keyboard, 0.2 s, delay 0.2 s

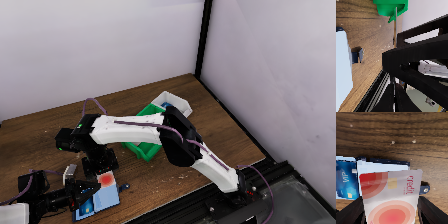R -225 617 291, -6 100 -4, 89 7 45, 53. L -238 617 245, 87 23 43, 20 -97 11, 0. Camera 707, 0 72 70, 100 0 0

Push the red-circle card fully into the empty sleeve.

R> z16 L> a1
